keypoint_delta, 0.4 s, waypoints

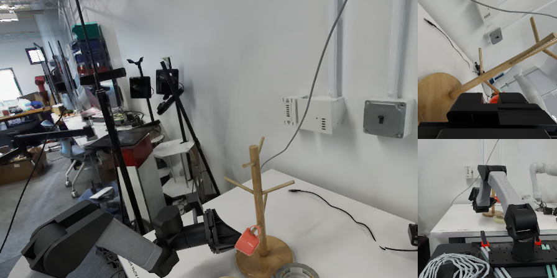R 22 463 516, 100 -8 5, -5 -87 -48, 5. Camera 578, -5 32 94, 99 15 0

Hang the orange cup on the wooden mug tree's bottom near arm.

R506508520499496499500504504
